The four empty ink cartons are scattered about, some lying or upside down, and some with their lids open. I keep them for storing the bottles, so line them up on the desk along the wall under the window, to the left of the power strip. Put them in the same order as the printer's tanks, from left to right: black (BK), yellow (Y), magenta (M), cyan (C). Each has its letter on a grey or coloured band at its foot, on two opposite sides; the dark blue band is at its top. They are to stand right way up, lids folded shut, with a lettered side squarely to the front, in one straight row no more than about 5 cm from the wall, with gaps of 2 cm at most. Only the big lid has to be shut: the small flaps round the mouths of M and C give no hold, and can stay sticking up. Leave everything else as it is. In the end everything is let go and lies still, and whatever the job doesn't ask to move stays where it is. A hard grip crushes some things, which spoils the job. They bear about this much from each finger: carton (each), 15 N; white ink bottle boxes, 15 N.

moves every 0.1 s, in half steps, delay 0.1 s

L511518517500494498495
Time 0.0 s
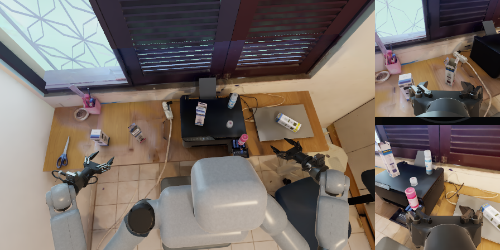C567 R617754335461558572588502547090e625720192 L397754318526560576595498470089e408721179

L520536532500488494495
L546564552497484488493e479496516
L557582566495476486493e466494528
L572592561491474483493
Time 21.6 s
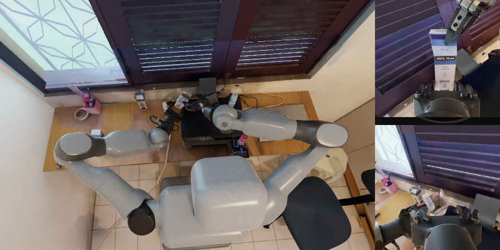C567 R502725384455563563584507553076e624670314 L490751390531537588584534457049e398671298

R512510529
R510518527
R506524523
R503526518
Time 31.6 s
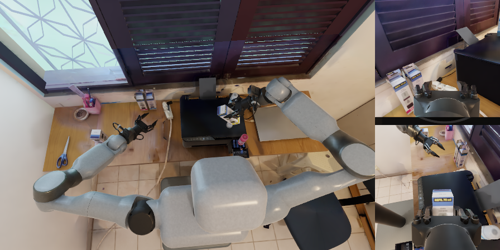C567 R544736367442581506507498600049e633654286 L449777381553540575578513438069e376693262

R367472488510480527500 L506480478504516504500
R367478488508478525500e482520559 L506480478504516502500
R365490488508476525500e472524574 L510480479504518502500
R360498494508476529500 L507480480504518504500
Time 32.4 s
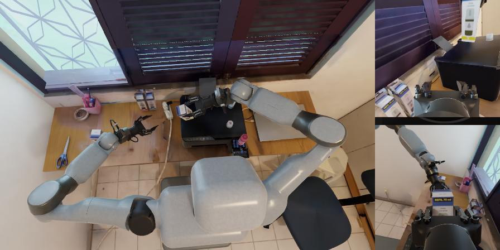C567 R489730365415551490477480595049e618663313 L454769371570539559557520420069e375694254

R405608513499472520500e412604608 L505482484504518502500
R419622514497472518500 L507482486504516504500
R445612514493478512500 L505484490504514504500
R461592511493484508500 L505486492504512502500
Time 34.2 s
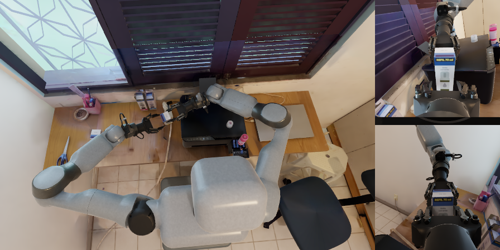C567 R467758369412535468458476588049e595691338 L467768372577541549542525413067e378688267

L504504502500500500493
L498500502500500500493
L500500500500500500493
L500500500500500500493
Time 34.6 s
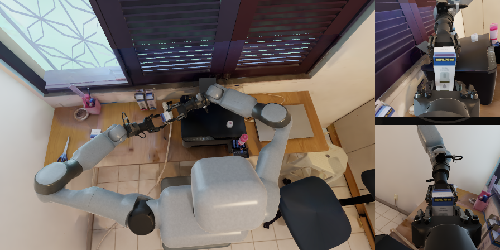C567 R467758369412535468458476588049e595691338 L469769372577542548542525413058e378687270

L500500500500500500493
L500500500500500500493
L500500500500500500493
L500500500500500500494
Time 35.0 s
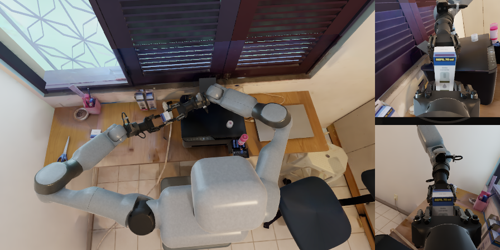C567 R467758369412535468458476588049e595691338 L469769372577542548542525413050e378687270

hold
hold
R500500498500500500522 L500500500500500500495
R500500498500500500522 L500500500500500500506
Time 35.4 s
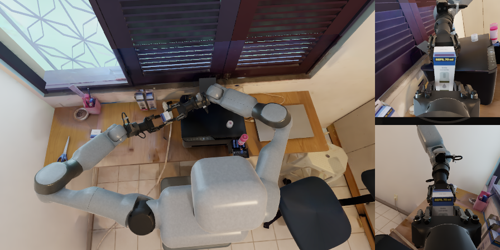C567 R467758369412535468458476588052e595691338 L469769372577542548542525413049e378687270

R498500500500500500516
hold
hold
hold
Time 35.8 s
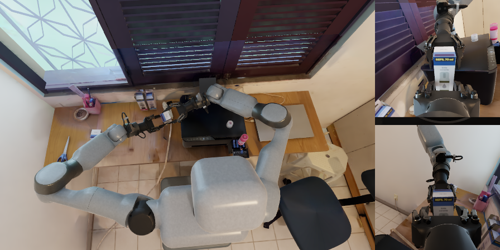C567 R467758369412535468458476588070e596690337 L469769372577542548542525413049e378687270

hold
R514494505
R529488510
R551474520 L475514512498486496500
R564462525 L450526524494470494500
R577436516502500502506e564490469 L413548536489452491500
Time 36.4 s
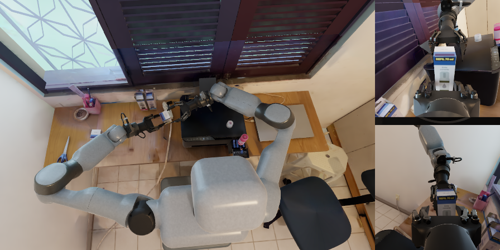C567 R474755370412535467458476587071e600689336 L466771375574540553548523415049e378688269

R580416502500502502505e575482459 L392556544487444489500
R566414499 L387562540487442491500
R555426494 L383558541487442491500
R530458496 L387556542487442491500
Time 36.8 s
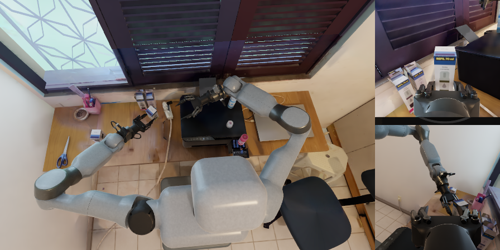C567 R488742371412535467458477588075e611686330 L443781384550541576580512441049e376693265

R510482501 L384556546488440493500e501522516
L394554550488442493500e507522537
L396556554488442493500
L415550564490450495500
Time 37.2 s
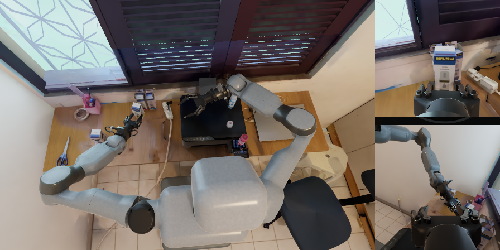C567 R490738371412535468459476588075e614684327 L419793395515547587598503482049e378697271

L431548567490456495500
L463536569496474498500
L489528569500488500500
L498520554
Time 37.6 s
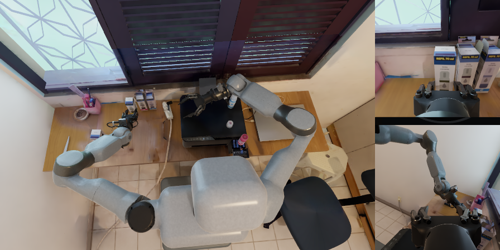C567 R490738370412535468459476588075e614684327 L408802408494551586600500508049e383700286

L501512542
L498512522
L500510506
L498508500
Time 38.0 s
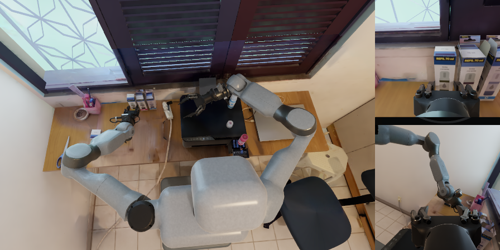C567 R490738370412535468459476588075e614684327 L408804415492551586600500509049e387702293

L500508500
L500504500
hold
hold
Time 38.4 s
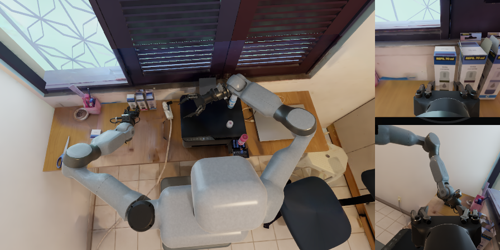C567 R490738370412535468459476588075e614684327 L408806415492551586600500509049e388703294

hold
L500500500500500500514
L500500500500500500506
hold
hold
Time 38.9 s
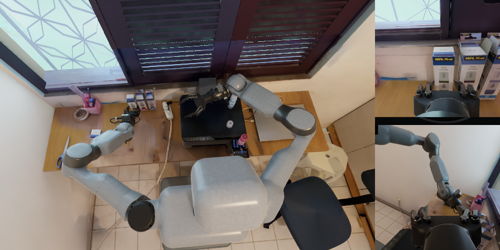C567 R490738370412535468459476588075e614684327 L408805415492551586600500509056e388703294

hold
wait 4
L500496494
L501494488
L501488480
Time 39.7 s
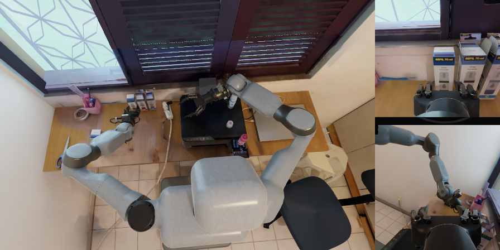C567 R490738370412535468459476588075e614684327 L408805415492551586600500509055e387702293

L504486474
L504484470
L506486470
L503486464
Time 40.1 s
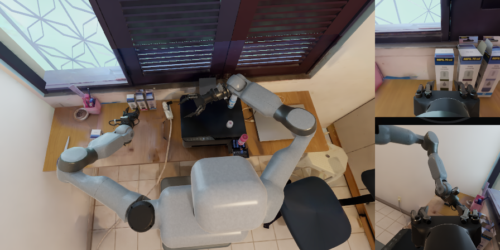C567 R490738370412535468459476588075e614684327 L408802410492551586600500510055e384700288

L503486460
L491490433500502500524
L481492408502504498524
L467498381504502498516
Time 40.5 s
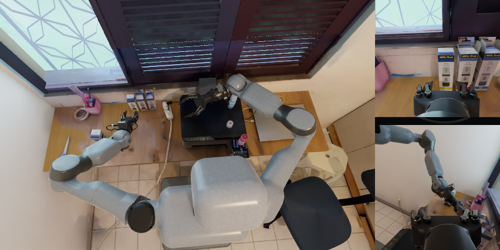C567 R490738370412535468459476588075e614684327 L406799399493550586600500508068e380699277

L467494371506502498505
L466498365506502498500
L464498369506504498500
L455500370508502497500
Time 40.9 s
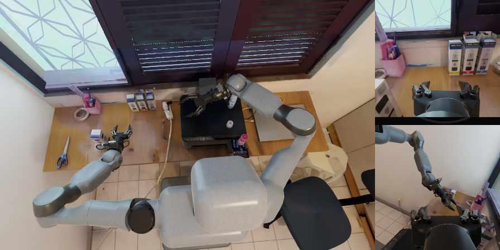C567 R490738370412535468459476588075e614684327 L397798373495546589600501506079e375703245

L447496376510502497500
L434496385512504499500e549518353
L420498392514504499500e546498391
L396506414514504501500
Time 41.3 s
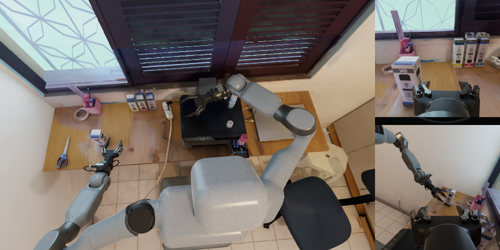C567 R490738370412535468459476588075e614684327 L387797348500538593600499501079e382711211

L376508437516504503500
L388508470514504503500
L403512487510502503500
L450504500e497520512
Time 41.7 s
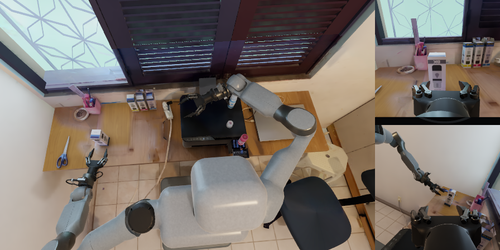C567 R490738370412535468459476588075e614684327 L366797337504527596600499496079e385713205

L480506499e504514496
hold
hold
hold
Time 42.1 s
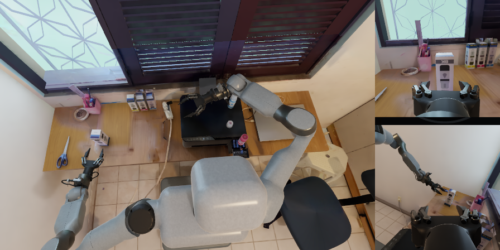C567 R490738370412535468459476588075e614684327 L362797338504526597600500496079e384715207

hold
L501506520
L501510540
L503514568
L504522583e472516576
L503518572498502500495e481520561
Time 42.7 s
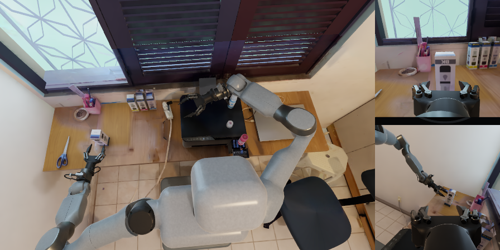C567 R490738370412535468459476588075e614684327 L362800348504526597600500496079e381716216

L500514554500500500495
L498506528500500500493
L499502508500500500493
L498500502500500500493
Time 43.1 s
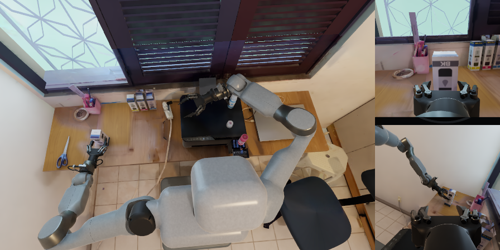C567 R490738370412535468459476588075e614684327 L363803357504526596600499496073e378718224

L500500502500500500493
L500498500500500500493
L500500500500500500493
L500498502500500500493
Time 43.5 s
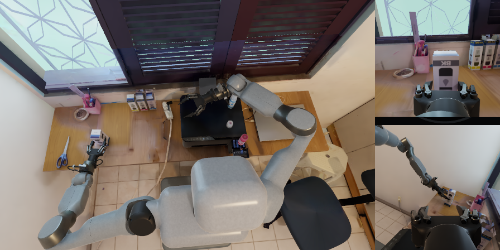C567 R490738370412535468459476588075e614684327 L363803357504527596600500496063e378718224

L500498502500500500493
L500500500500500500494
hold
hold
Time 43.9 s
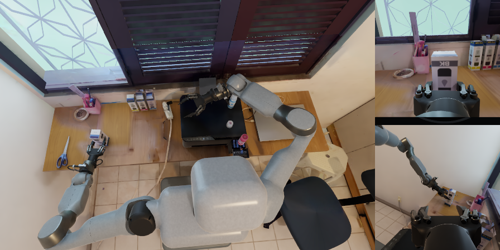C567 R490738370412535468459476588075e614684327 L363803357504526596600500496058e378718224

L500482500500500500495
L500466500500500500506
L506458502493508510500
L508460501485516515500e509488465
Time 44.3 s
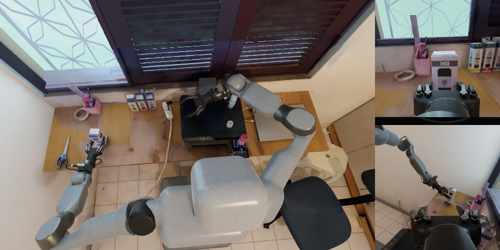C567 R490738370412535468459476588075e614684327 L363799357505528596600501495058e378715223

L510472501474526524500
L512486499467532534500
L516492501465536538500
L518498499465538538500
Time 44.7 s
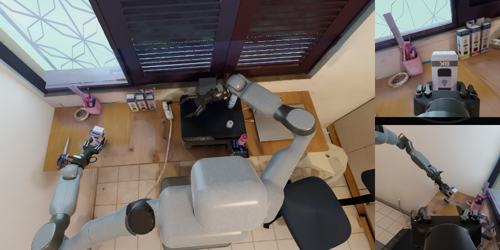C567 R490738370412535468459476588075e614684327 L365797355515551585594517472058e378712220

L518500499463538537500
L520504495461538537500
L526506498463538537500
L527510494463538537500
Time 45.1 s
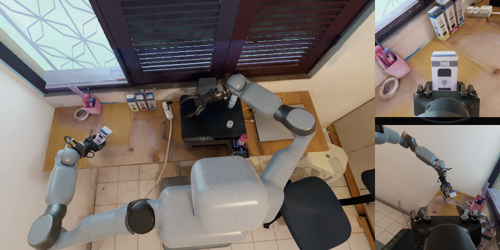C567 R490738370412535468459476588075e614684327 L369799353518578560575529440058e376708229

L531514492461538537500
L531516492461538537500
L535518491461538537500
L533522486461538537500
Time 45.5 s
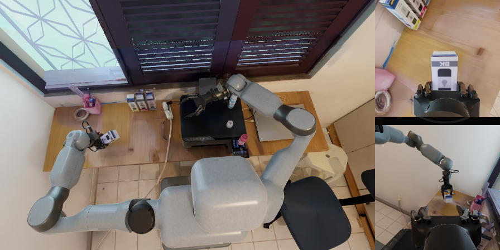C567 R490738370412535468459476588075e614684327 L374802351506595531546525415058e374703245

L537526485461538537500
L535528485461536539500
L531538494468530532500
L522544502476524524500
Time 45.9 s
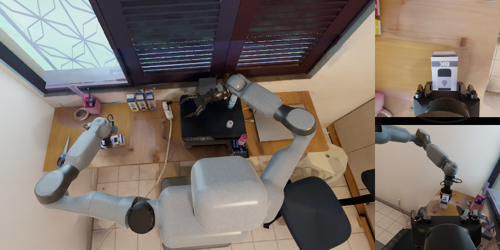C567 R490738370412535468459476588075e614684327 L381807349483598505517508402058e376698266

L504542506487512513500
L499536512494502504500
L491522507
L496512502
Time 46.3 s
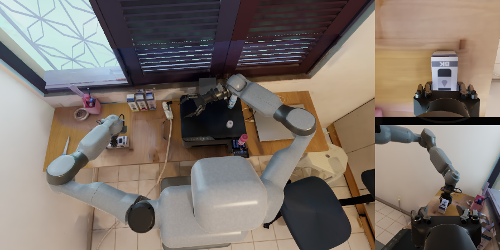C567 R490738370412535468459476588075e614684327 L383815351475597498509500400058e380697279

L496508500
L498508500
L498506500
L498506498
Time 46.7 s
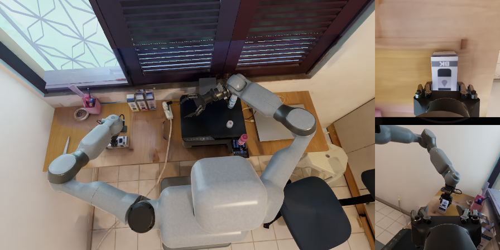C567 R490738370412535468459476588075e614684327 L383816351475597498509500400058e381698280

L498504498
L498504498
L498504500
L498504500
L498504498
L498504498
L498504498500502502519
L498504500500502502519
L500502498500500500514
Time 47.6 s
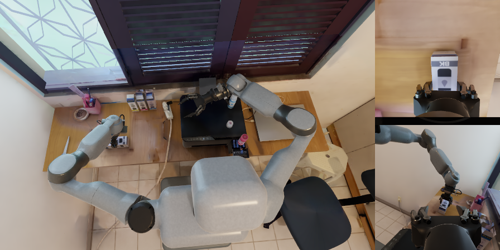C567 R490738370412535468459476588075e614684327 L382816351475597498509500400068e381698280

hold
hold
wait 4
L504488500
L506474500
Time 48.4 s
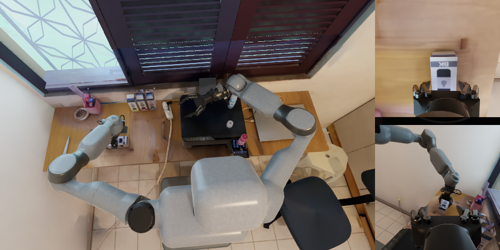C567 R490738370412535468459476588075e614684327 L383816351475597498509501400077e381698280

L510458503
L512450501
L510448501500500496500
L506450500501500492500
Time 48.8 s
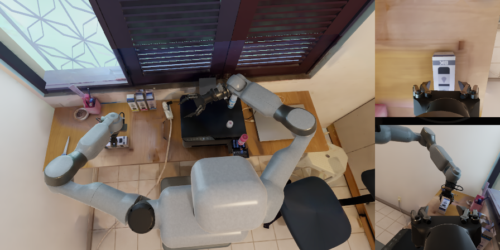C567 R490738370412535468459476588075e614684327 L385807351475597498509500400077e380695277

L482460499502500472500
L462470499505500454500
L428478497506494446500
L424480498506496440500
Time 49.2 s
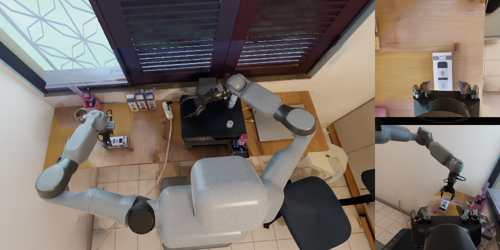C567 R490738370412535468459476588075e614684327 L382800350501600500507500400077e377695268

L426486499506494452500
L434492497503492466500
L466496499501496484500
L478500502
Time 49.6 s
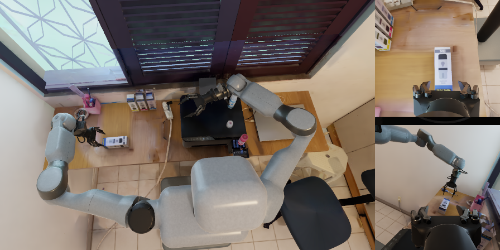C567 R490738370412535468459476588075e614684327 L372797349534594503509500400077e376698268

hold
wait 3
L504516500
L510532503
L516554499
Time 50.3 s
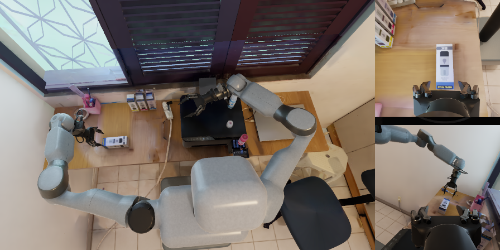C567 R490738370412535468459476588075e614684327 L371799350534594504510501401077e377699269

L522568500
L518560497496500500495
L512546497498500500495
L504524498500498500493
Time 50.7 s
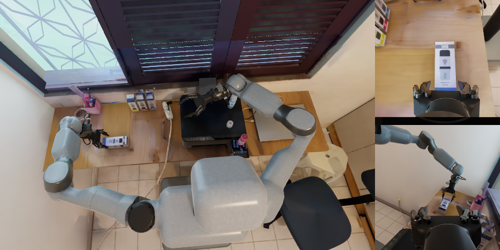C567 R490738370412535468459476588075e614684327 L375811351534594504510501400074e378701273

L500508494498498500493
L500500498498500500493
L500500498500500500493
L500502500500500500493
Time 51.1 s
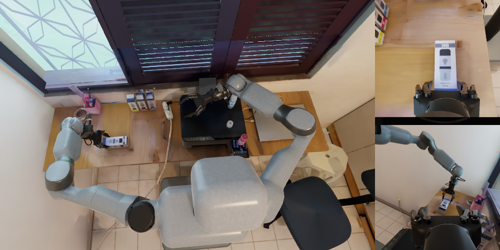C567 R490738370412535468459476588075e614684327 L375813351534594504510500401066e378701274

L500502498500500500493
L500500498500500500493
L500500498500500500494
L500500498500500500495
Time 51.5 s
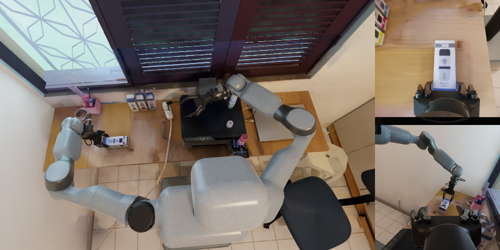C567 R490738370412535468459476588075e614684327 L375813351534594504510500401059e378701273

hold
hold
L500484502500500500506
L500466502
L505450520507508509500
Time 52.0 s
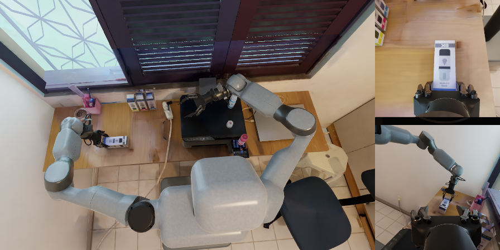C567 R490738370412535468459476588075e614684327 L375811351534594503510500401058e378701272

L509440535515516517500
L526440560526528526500
L531448574532536534500
L539454573533542537500
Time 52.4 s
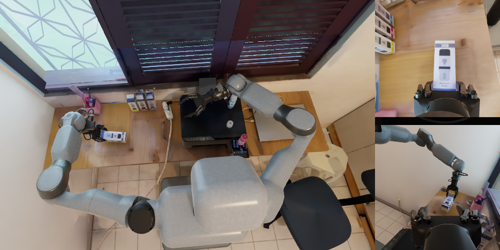C567 R490738370412535468459476588075e614684327 L375800360518598513495514401058e376697267

L537458569535542539500
L532464561533540539500
L536466559533542539500
L532472555533540539500
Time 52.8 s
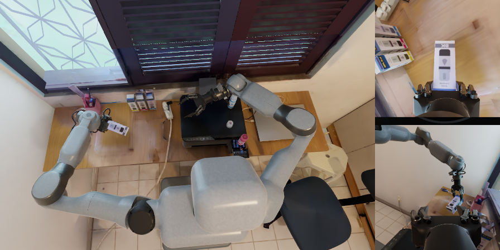C567 R490738370412535468459476588075e614684327 L379791375495593536459531414058e376695263

L530478550533540539500
L529484546533540541500
L525492544533540541500
L525500540531540538500
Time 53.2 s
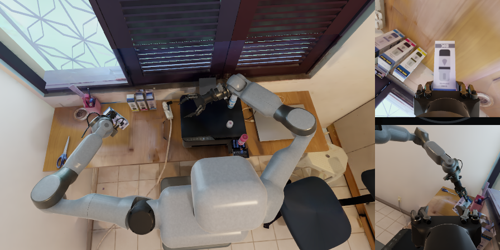C567 R490738370412535468459476588075e614684327 L383785388482576563427532440058e375696261

L519506540531538538500
L519512542533538539500
L517518541533538539500
L509524543527532536500
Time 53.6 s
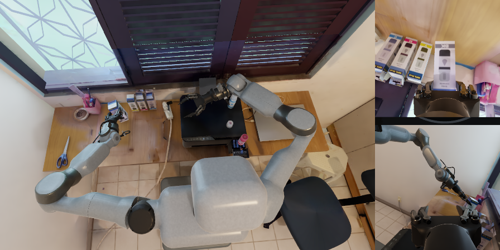C567 R490738370412535468459476588075e614684327 L388783398485550585406519473058e376698264

L505530544522526532500
L508528555515516519500e519528564
L504530558505506508500e520532560
L506516553
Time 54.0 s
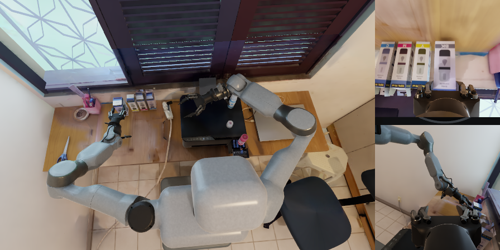C567 R490738370412535468459476588075e614684327 L391789408492535593400503491058e379702276

L503510542
L500510522
L499508508
L498508502
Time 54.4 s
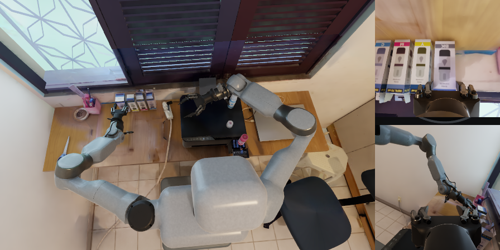C567 R490738370412535468459476588075e614684327 L392791415493534594400503491058e382704283

L500506502
Le498510496
Le496510494
L496498502
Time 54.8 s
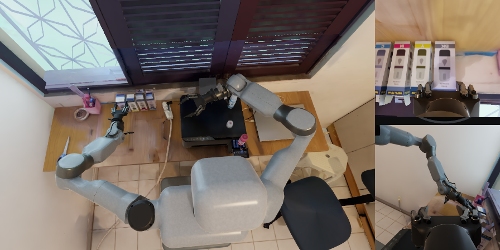C567 R490738370412535468459476588075e614684327 L392792415493534594400503491058e382706283

hold
hold
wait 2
L500500500500500500514
L500500500500500500506
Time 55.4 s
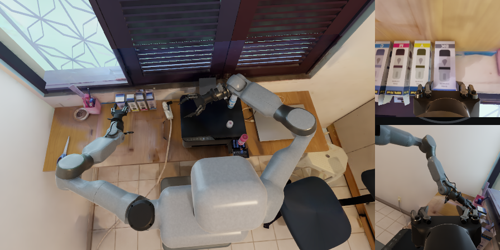C567 R490738370412535468459476588075e614684327 L392792415493534594400503491060e382706283

hold
hold
hold
hold
